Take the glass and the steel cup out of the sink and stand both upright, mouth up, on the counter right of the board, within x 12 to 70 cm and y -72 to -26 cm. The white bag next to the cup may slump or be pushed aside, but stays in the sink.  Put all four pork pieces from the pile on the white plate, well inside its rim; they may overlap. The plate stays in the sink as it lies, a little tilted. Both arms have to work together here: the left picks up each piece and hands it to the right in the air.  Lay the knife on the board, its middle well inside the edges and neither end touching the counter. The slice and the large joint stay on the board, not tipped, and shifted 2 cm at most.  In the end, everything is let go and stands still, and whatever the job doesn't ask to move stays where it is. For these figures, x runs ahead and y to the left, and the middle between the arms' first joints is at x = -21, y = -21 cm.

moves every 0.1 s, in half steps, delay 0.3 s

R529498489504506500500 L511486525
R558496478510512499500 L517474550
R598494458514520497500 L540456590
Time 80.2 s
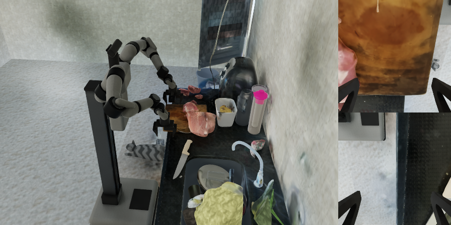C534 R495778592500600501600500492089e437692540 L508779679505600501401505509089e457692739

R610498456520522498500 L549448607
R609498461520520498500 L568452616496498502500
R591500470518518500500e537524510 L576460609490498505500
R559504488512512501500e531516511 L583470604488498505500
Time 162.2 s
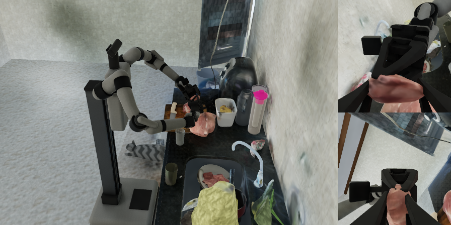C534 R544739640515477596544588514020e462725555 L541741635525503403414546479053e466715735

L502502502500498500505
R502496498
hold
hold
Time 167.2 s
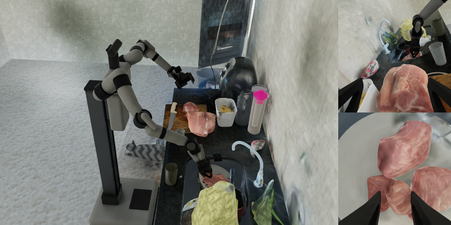C534 R559811546545589504509500400038e466722558 L531740674524502403414547479079e451700744

R478400482496494504500
R480404486496492504500
R481432492496492504500
R483454494498494504500
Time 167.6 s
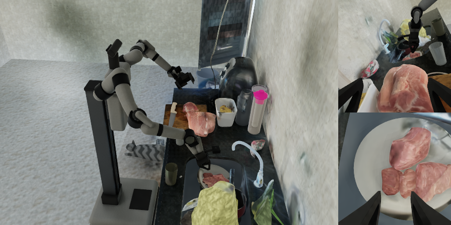C534 R555797548544589507512502401038e460715551 L531740674524502403414547479079e451700744

R486482497
R490498499
R492504501
R492504501
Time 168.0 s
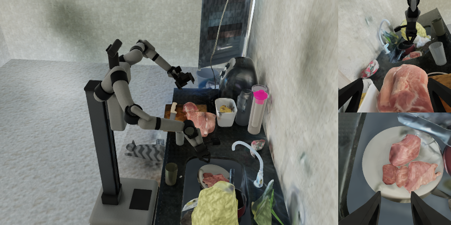C534 R554783546543590507516500401038e457707547 L531740674524502403414547479079e451700744

R492504501
R492504501
R496500500
hold
hold
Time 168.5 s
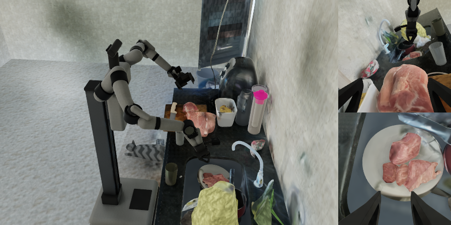C534 R553784546542590507516500401038e457707547 L531740674524502403414547479079e451700744

hold
hold
hold
hold
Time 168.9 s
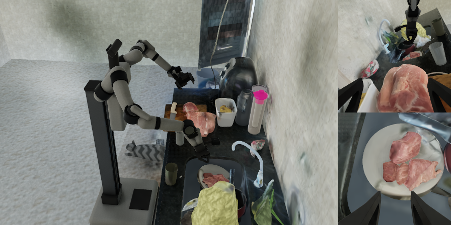C534 R553784546542591507517500401038e457706547 L531740674524502403414547479079e451700744

hold
hold
hold
hold
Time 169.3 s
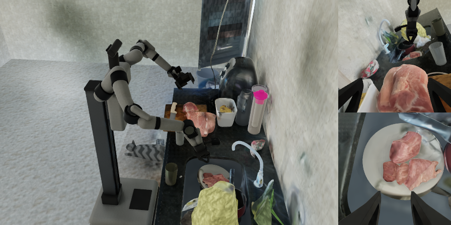C534 R553784546542591507517500401038e457706547 L531740674524502403414547479079e451700744

hold
hold
hold
hold
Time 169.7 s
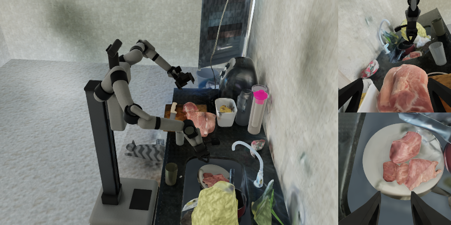C534 R553784546542591507517500401038e457706547 L531740674524502403414547479079e451700744

hold
hold
hold
hold
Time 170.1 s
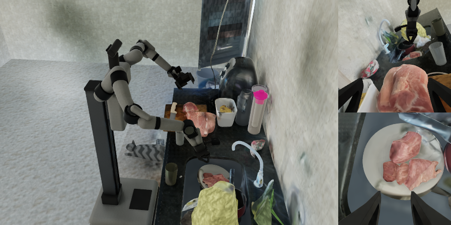C534 R553783546542591507517500401038e457706547 L531740674524502403414547479079e451700744

done
